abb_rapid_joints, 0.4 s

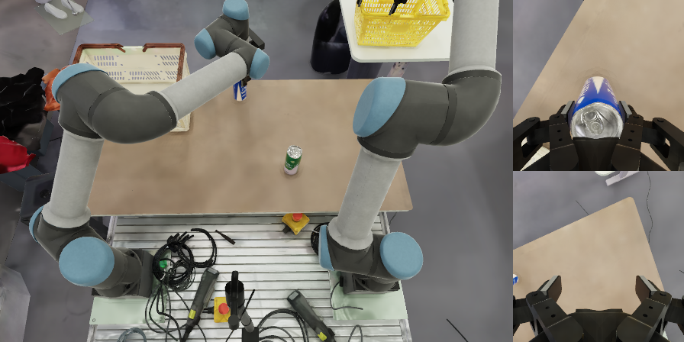R joints -190 -63 45 -72 -90 13, 678 -393 423, -1 1 -100, -40 -92 0, 85. L joints -220 -47 62 -104 -90 15, 674 19 137, -1 1 -100, -82 -57 0, 50. Camera -149 -22 1045, 43 -1 -90, -2 -100 1
T_ROB_R: MoveAbsJ [-190.4,-63.0,45.4,-72.0,-89.8,13.4], vmax, fine, tool0;
T_ROB_R: g_MoveTo 84.8;
T_ROB_L: MoveAbsJ [-219.8,-47.1,61.9,-104.2,-89.9,15.4], vmax, fine, tool0;
T_ROB_L: g_MoveTo 49.6;

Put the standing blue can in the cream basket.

T_ROB_R: g_MoveTo 85.0;
T_ROB_L: MoveAbsJ [-219.1,-51.4,51.9,-90.6,-90.1,2.1], vmax, fine, tool0;
T_ROB_L: g_MoveTo 9.4;
